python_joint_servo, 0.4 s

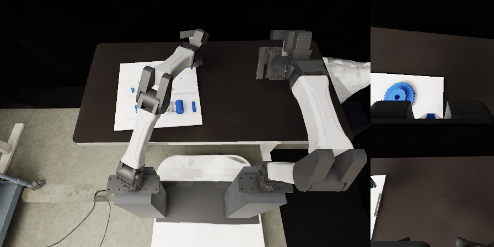R joints 0 71 72 -41 -1 0, 335 -250 237, 77 1 -64, 0 -100 -1, 73. L joints -27 141 122 -32 -24 -26, 555 21 54, 71 9 -70, 13 -99 0, 10. Camera -192 38 848, 47 1 -88, 0 -100 -2
right.servo_j([-0.001, 1.240, 1.257, -0.719, -0.013, 0.003])
right.gripper.move(0.073)
left.servo_j([-0.475, 2.453, 2.137, -0.554, -0.412, -0.454])
left.gripper.move(0.010)

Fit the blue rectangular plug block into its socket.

left.servo_j([-0.436, 2.293, 2.035, -0.605, -0.391, -0.399])
left.gripper.move(0.000)
